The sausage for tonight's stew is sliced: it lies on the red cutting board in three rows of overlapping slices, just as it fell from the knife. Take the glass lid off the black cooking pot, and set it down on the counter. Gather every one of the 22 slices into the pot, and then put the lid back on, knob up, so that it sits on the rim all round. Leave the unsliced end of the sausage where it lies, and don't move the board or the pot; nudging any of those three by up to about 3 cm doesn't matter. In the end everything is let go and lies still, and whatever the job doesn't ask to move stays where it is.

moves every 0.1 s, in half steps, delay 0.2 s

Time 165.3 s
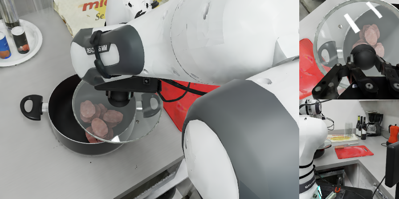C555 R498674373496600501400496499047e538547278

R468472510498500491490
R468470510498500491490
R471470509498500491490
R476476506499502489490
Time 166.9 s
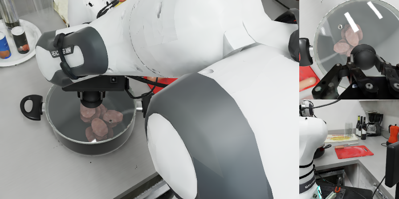C555 R480677374497600499400497492047e531551285

R508478500500502494490
R507486496
R507490496
R507496496
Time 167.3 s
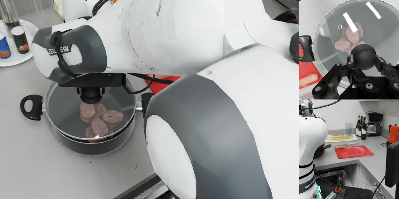C555 R479674375500600500400500494047e531551284

R505498497
R503502497
R501502496
R499502496
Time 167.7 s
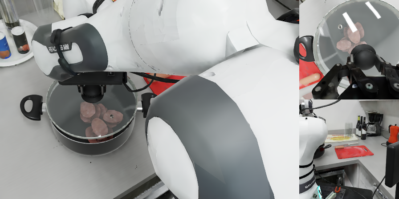C555 R480673375500600500400500494047e531551284

R499502496
R501502496
hold
hold
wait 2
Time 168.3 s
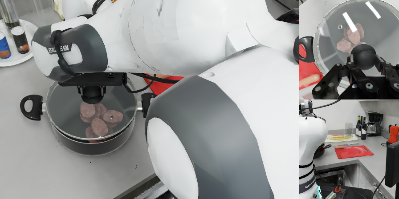C555 R480673374501600499400501494047e531551284

hold
R498506499
R497514497
R497512497
R496516499
R493516502
R493518504
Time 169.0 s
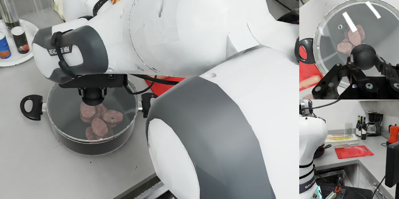C555 R481674373501600499400501494047e531551283

R492520506
R492524508
R491526510
R491522510
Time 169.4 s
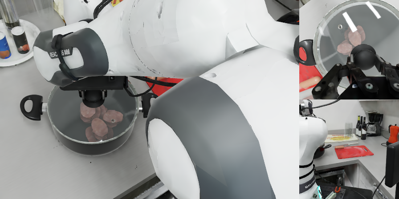C555 R481675373501600499400501494047e531551283

R491520512
R491516512
R491514512
R491514512
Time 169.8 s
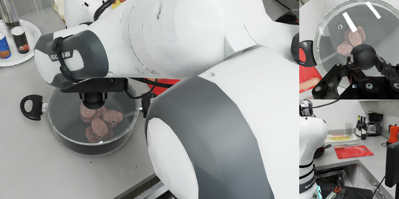C555 R481676372501600499400501494047e531551284

R491514512
R491514510
R492510508
R494508507
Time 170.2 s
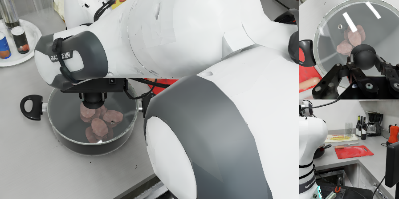C555 R481677373500600499400500494047e531551284

R495506505
R497504503
R497504503
hold
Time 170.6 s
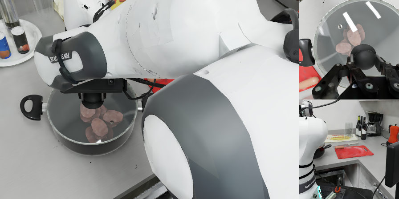C555 R480678373500600500400500494047e531551285

hold
R501502496
R501502496
R501502496
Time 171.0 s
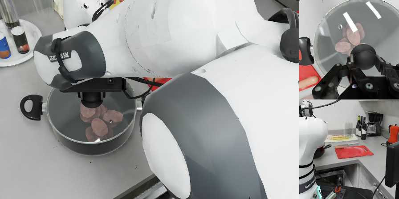C555 R480678374500600500400500494047e530552285

R501502496
R501502496
R501502496
R501502496
R501502496500502500525
R501502496500502500525
R501502496500502500525
R503500497500500500518
R504498499500500500508
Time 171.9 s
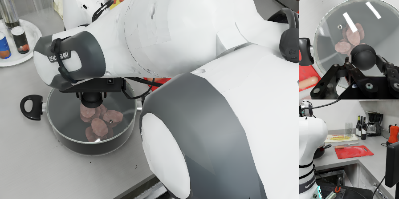C555 R480678374500600500400500494059e530552285

R504498499
R504498499
R504498499
R504498499
R504498499
R504498499
R502498499
R502466499
R502434499
R502392499
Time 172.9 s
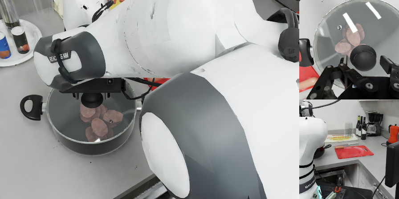C555 R480679374500600500400500494072e530552285

R502362499
R501374498
R501400496
R499444496
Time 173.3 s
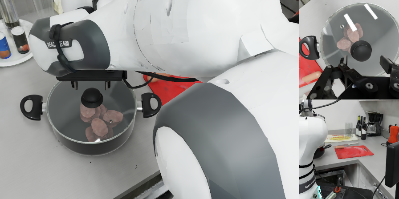C555 R480668374500600500400500494072e533549281

R499478498
R496496499
R496500501
R496500501
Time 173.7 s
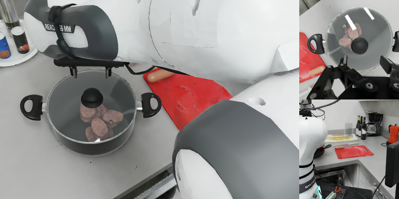C555 R481656374500600501400500495072e536546276

R495500503
R493500504
R493500504
R493502502
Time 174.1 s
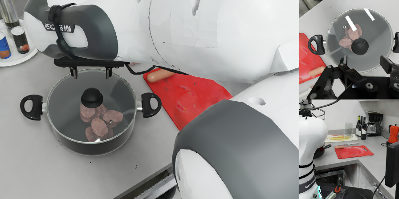C555 R481656373500600500400500495072e536547276

R495502503
hold
hold
hold
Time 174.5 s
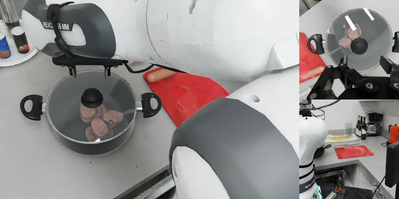C555 R480656374501600500400501494072e535547276

hold
hold
hold
hold
